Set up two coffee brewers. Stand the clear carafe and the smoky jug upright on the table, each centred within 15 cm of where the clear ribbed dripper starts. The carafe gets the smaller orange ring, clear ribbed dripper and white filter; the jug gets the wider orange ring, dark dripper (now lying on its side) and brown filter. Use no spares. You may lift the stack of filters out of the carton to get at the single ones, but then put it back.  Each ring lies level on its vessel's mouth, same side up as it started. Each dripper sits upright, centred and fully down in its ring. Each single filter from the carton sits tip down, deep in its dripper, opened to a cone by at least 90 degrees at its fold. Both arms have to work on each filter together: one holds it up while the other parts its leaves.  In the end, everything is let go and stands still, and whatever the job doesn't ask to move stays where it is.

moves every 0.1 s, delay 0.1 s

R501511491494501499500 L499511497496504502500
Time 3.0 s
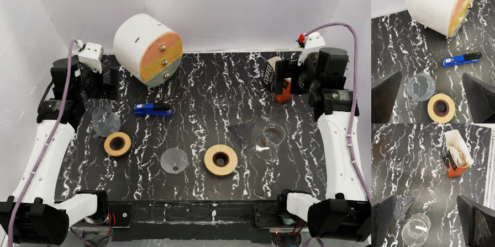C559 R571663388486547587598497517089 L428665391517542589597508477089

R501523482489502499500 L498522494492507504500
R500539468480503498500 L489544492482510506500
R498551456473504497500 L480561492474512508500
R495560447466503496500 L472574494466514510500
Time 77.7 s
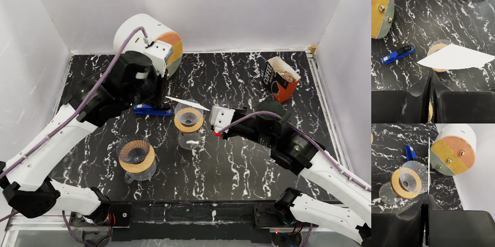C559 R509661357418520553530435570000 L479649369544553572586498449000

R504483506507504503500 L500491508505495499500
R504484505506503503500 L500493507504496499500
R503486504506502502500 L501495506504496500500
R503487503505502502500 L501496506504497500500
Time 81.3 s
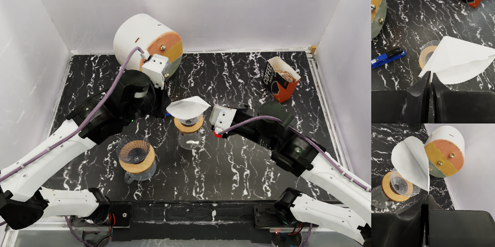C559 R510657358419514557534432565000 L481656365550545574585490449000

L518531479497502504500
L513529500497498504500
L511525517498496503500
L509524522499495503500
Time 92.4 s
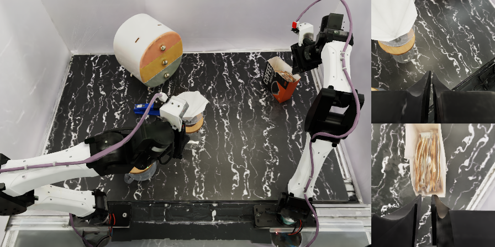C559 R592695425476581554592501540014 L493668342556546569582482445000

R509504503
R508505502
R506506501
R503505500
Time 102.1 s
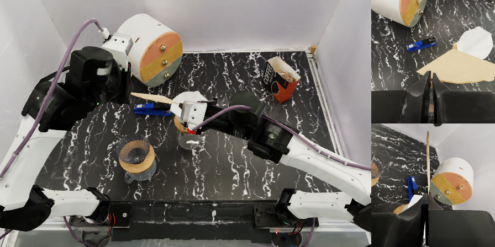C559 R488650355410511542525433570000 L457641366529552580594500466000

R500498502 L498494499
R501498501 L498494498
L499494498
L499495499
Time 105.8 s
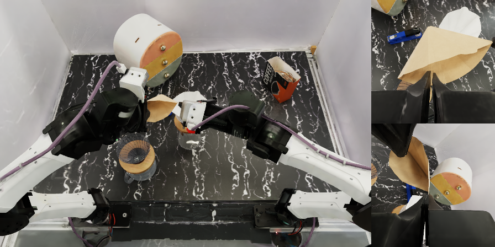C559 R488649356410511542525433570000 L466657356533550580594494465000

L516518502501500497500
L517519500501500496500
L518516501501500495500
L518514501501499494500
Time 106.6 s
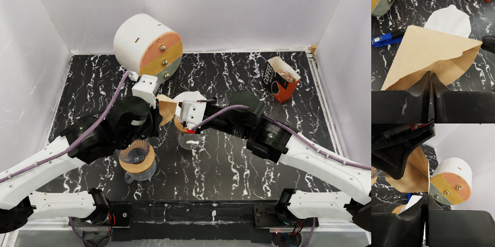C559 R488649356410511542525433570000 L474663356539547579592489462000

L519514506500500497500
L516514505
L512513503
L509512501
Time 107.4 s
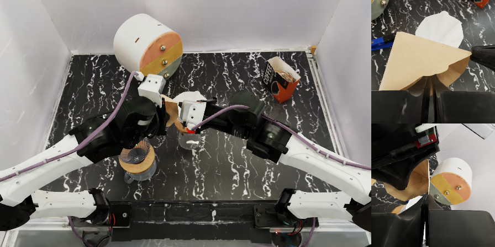C559 R488649356410511542525433570000 L479664357541546579591485462000

L477486473498500505500
L472469476499500503500
L467456487
L465451495499499503500
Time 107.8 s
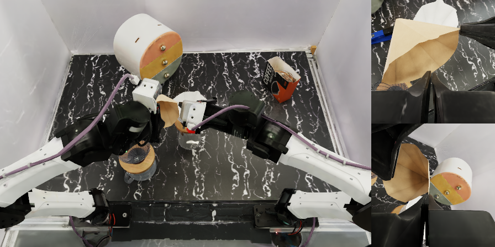C559 R488649356410511542525433570000 L475658350543548576590486458000

L467453505499497503500
L470458510499497504500
L480474509498499505500
L487485506497500505500
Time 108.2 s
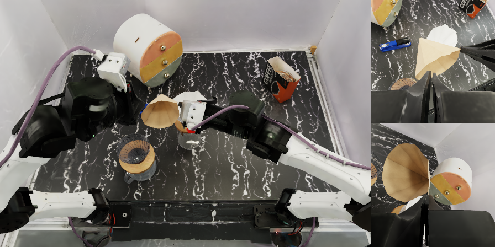C559 R488649356410511542525433570000 L464636351542541581591481462000

R498502501495503502500 L496502502496502506500
R496505502490506504500 L500508500496502506500
R490510499483509506500 L502511499497502505500
R483516497476510507500 L501509499497501504500
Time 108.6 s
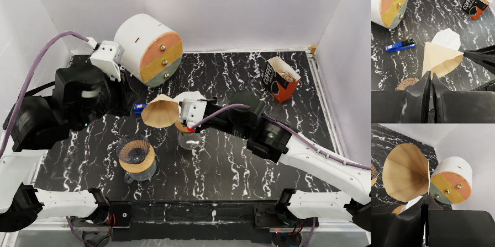C559 R488649356411510544528435571000 L463633353541544580591483463000

R477521495471511507500 L501506500498501503500
R477523496468512508500 L501505500
R480523496466514508500 L501504501
R483522495466514508500 L501503501
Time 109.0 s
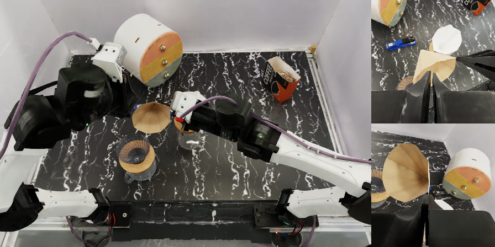C559 R482652355413514548538455581000 L463634353541546579591485462000

R484522495465514508500
R485522496465514507500
R485523495465514507500
R485524494464514506500
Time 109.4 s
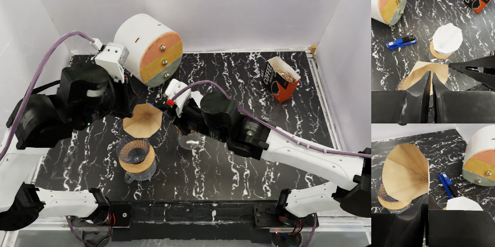C559 R477655353417521552549483585000 L463635353540547578591485462000

R485525493464514506500
R485525493464514506500
R485525493465513506500
R485525492466513505500
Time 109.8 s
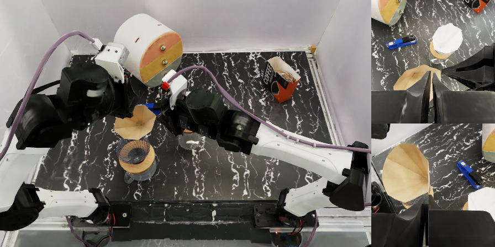C559 R473658352421531553559514580000 L463635353540547578591485462000

R485524493469512504500
R484523493472511504500
R487522494479508502500
R490520494484506501500
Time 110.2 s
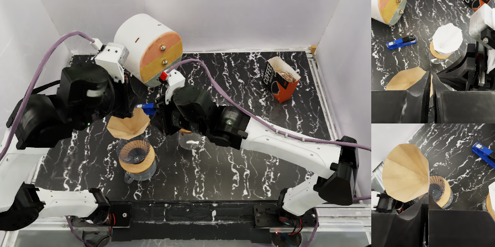C559 R469661352424539552565537567000 L463635353540547578591485462000

R493516494489504499500
R495512495493502499500
R496510495495501499500
R496511496496501498500
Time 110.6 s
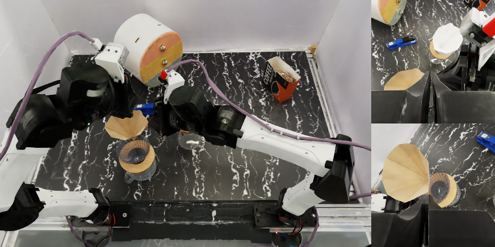C559 R467663351425542551566544560000 L463635353540547578591485462000

R496511496497500498500
R497511496497500497500
R497511497498500497500
R498508498
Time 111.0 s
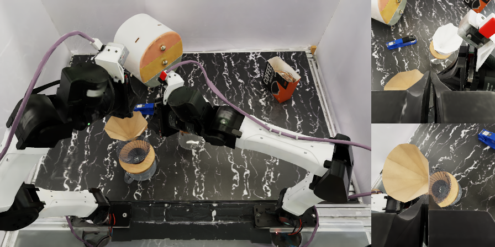C559 R467664351426544550567545559000 L463635353540547578591485462000

R499504499
R501500501
R501498501
R501498502
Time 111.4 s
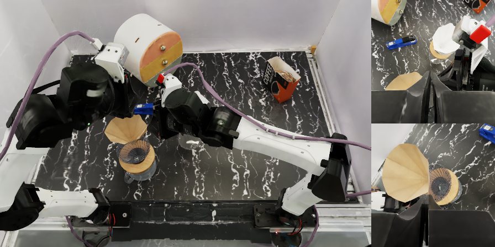C559 R466666350426546549567545559000 L463635353540547578591485462000

R501498501
R501498502
R501498501
R501498501
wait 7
R498499500500500502500
R496500500500500504500
R495509499500500504500
R494519499500500504500
R496531498499500503500
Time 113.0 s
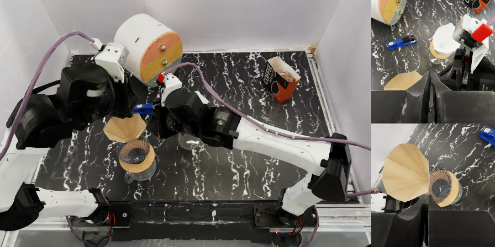C559 R466666350426545550567545559000 L463635353540547578591485462000

R497535499
R498531499499500503500
R498527499500500504500
R498523499500500504500
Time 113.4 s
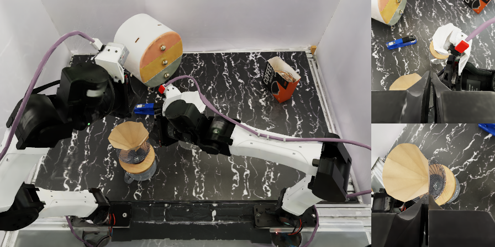C559 R466678350427547549568545558000 L463635353540547578591485462000

R498522499500500503500
R499518499500500503500
R498516499
R499516499
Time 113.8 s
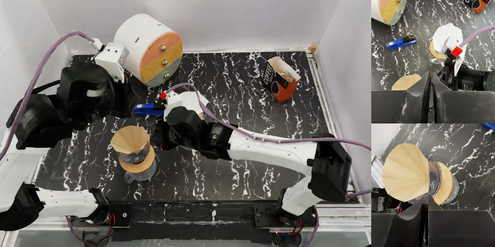C559 R466684350426546550568545558000 L463635353540547578591485462000

R500515499
R500513499
R500513499
R500511499
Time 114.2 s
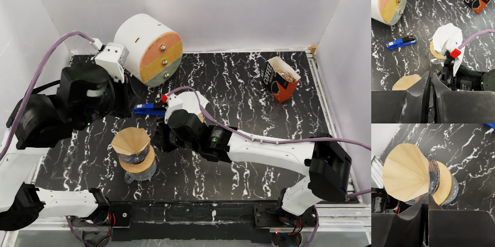C559 R466686350426545550567546558000 L463635353540547578591485462000

R500510499
R501510499
R501510499
R501509498
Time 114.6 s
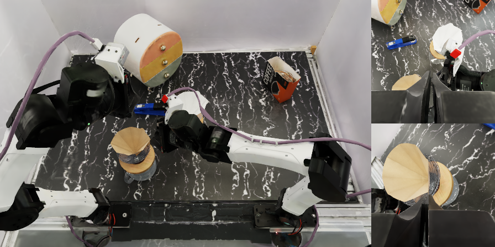C559 R466687350426544550567546558000 L463635353540547578591485462000

R500505498
R499502499499500500514
R500501500499500499514
R500501500499500499513
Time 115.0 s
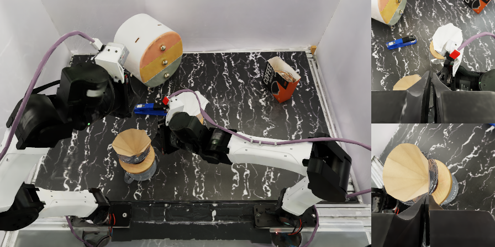C559 R466688350426545550567547558007 L463635353540547578591485462000

hold
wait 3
R502500498499499497500
R505499497499500496500
R510489495499500497500
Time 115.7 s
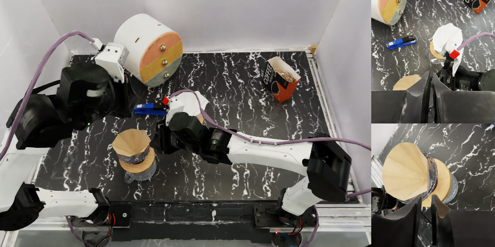C559 R466689350426546550568546557014 L463635353540547578591485462000

R514478493
R525467490500501500511 L500500500501500500514
R534457487501501502511 L500500500501500500510
R545458482502502503520 L500500500500500500530
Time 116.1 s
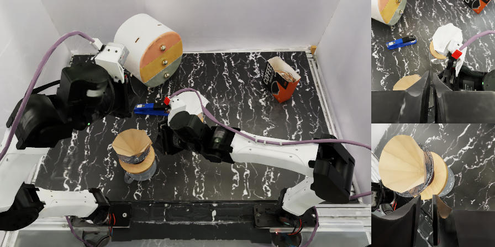C559 R470687348428550549570545556020 L463635353541547578591485462006

R552467480502503502512 L500501500500500500519
R553481479501503501513 L500501500500500500524
R552498480500503498505 L500501500500500500510
R540508486499503496500 L500501500500500500507
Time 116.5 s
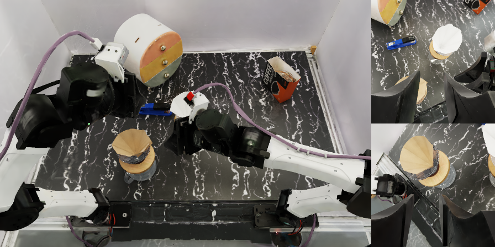C559 R483673341425543551566548557038 L463635353541547579591485462036

R529510490499502496500
R517510496499502496500
R511511498499502496500
R507510500499502497500
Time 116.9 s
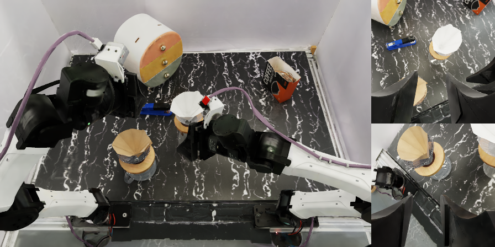C559 R491672338426544551567548557040 L463635353541546579591485462040

R506508500
R506507501 L500502500
R506507501 L500502500
R505505501
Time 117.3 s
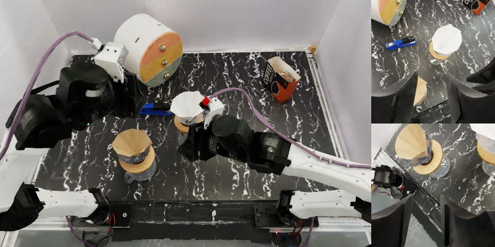C559 R491674338427545551568547556040 L463635353541546579591485462040

R503502501
hold
hold
hold
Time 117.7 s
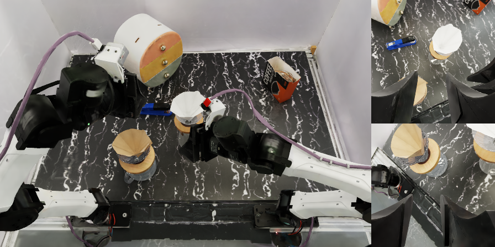C559 R492674338428546552569547555040 L463635353541546579591485462040

hold
hold
hold
hold
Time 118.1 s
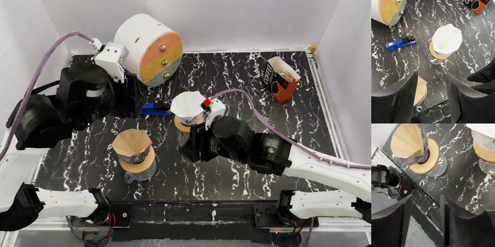C559 R493674338428546552569547555040 L463635353541546579591485462040

hold
hold
hold
hold
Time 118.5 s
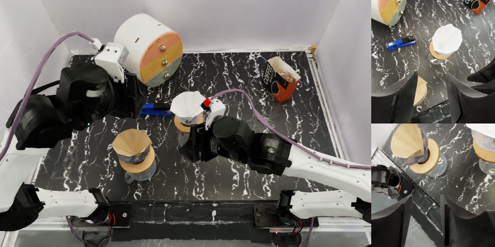C559 R493674338428546552569547555040 L463635353541546579591485462040

hold
hold
hold
hold
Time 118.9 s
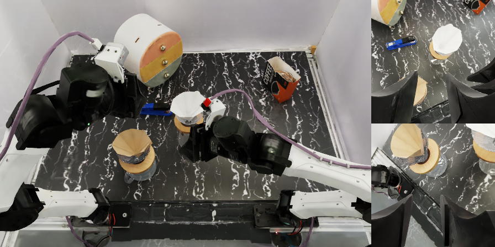C559 R493674338428546552569547555040 L463635353541546579591485462040

done
